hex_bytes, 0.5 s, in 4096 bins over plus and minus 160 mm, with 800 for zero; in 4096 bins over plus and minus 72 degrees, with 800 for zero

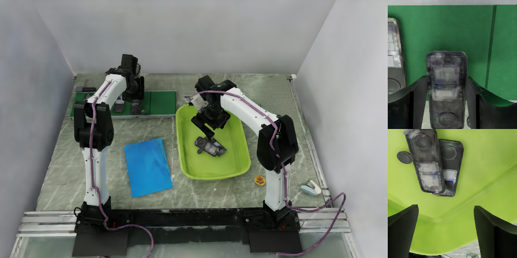R 105 829 511, -10 99 12, 65 -3 76, 68. L -243 872 703, -2 88 48, 100 -1 5, 46. Camera 942, 2 85 53, 100 -2 0

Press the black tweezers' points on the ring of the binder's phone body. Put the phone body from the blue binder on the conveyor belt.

7C174AA2280B7CC7C73B27F97BB8D780A7E87F1A8F
